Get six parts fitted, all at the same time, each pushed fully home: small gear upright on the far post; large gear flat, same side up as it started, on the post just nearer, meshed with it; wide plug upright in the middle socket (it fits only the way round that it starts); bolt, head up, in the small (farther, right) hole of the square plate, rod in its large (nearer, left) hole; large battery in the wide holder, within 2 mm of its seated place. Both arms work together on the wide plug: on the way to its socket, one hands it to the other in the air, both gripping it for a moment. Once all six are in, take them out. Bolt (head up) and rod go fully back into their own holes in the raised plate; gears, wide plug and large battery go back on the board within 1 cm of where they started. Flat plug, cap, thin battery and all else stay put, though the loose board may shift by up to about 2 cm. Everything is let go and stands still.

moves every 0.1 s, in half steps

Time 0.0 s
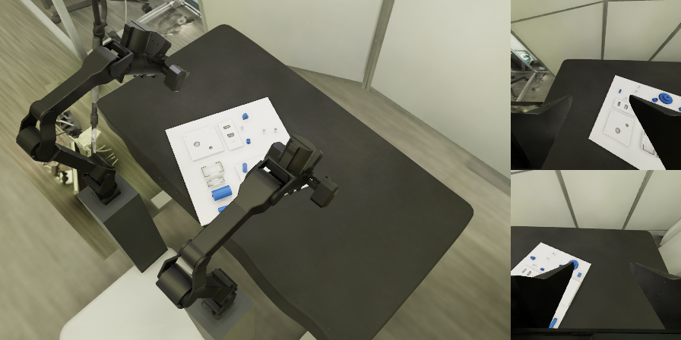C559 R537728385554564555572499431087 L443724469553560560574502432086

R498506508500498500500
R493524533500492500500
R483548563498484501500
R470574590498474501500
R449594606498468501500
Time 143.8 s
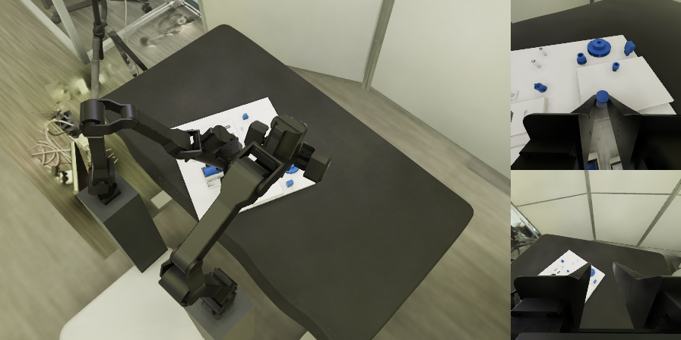C559 R525701389542554573585503448033 L492788421573567513516501401012

L498504501
L497504499
L498504501
L497504499
L497504499
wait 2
L501500497500500500514
L504494495500500500513
L502464499501500502512
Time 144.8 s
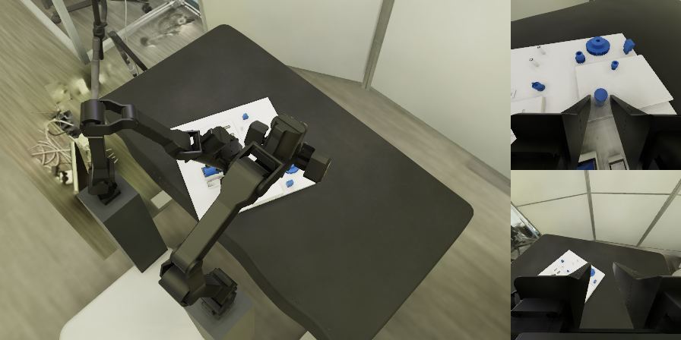C559 R525701389542554573585503448033 L492787420573568512516501401026

L501432502
L488430500499496506514
L477446501495494515515
L469456500493492519507
L469456500495492518500
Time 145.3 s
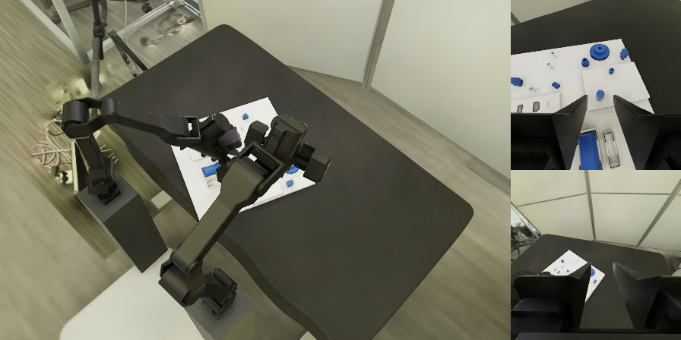C559 R525701389542554573585503448033 L487774420564576513520500402038

L483470503498494508500
L495486503
L501496502
hold
L501494502
L503494501
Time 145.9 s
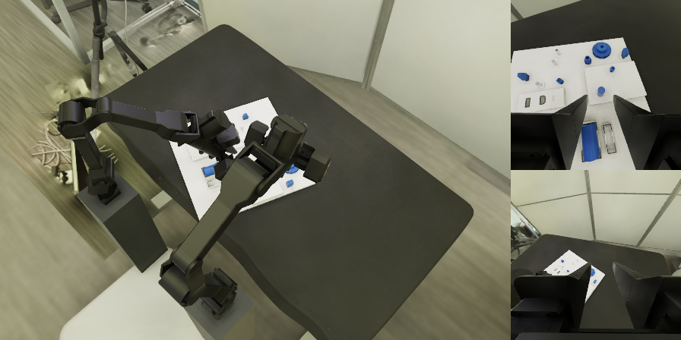C559 R525701389542554573585503448033 L485772420562577513522499402038

L503496501
hold
hold
L493508500497498507500
L473528503492494521500
L448546504487488536500
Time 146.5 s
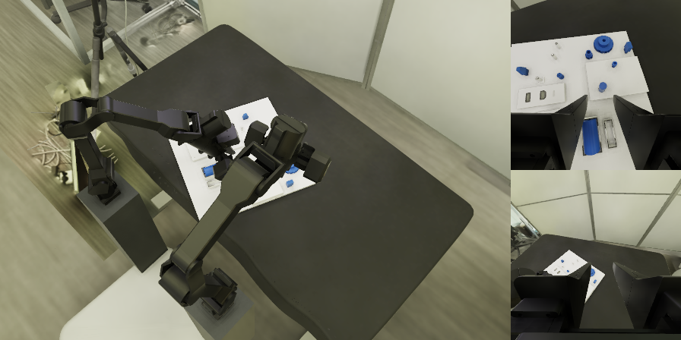C559 R525701389542554573585503448033 L482775421555583513524499403038

L427556504486482549500
L420550501487480551500
L427538501490484544500
L452522499492490529500
L481508500496494512500
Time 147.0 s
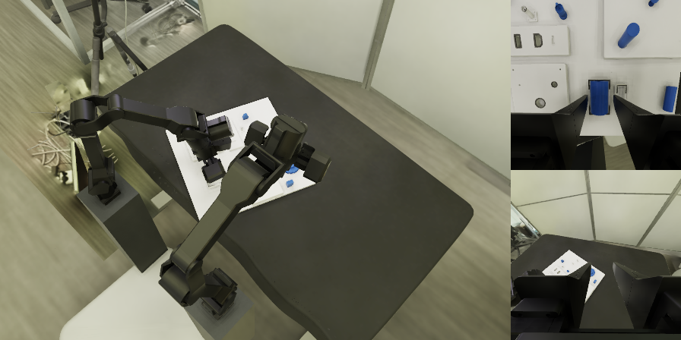C559 R525701389542554573585503448033 L466784421522597509537501407038

L497502499
hold
hold
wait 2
L500512500
L498524501500496500500
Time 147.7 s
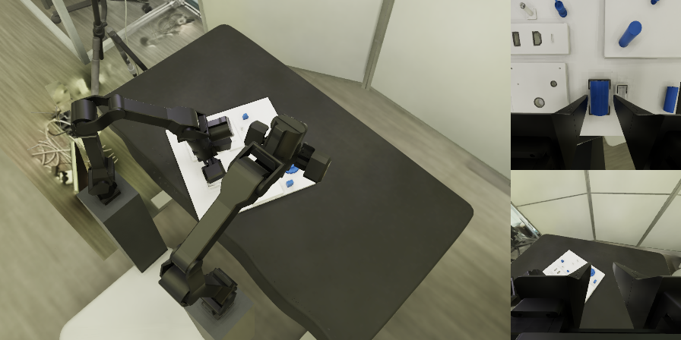C559 R525701389542554573585503448033 L466785421522597509538500407038

L497528499
L498520501
L500516500
L500510500500498500462
L498504501500498500462
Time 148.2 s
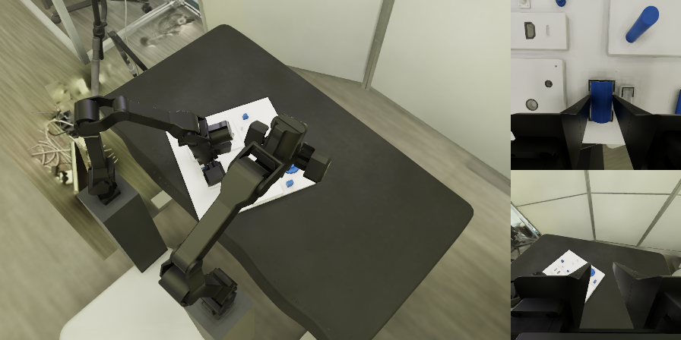C559 R525701389542554573585503448033 L466789421521597511540501408028

L498502501500500500472
L499502498500500500473
L499502498500500500473
hold
L498498501
L497494502
L497492502
L498490501
L500488500
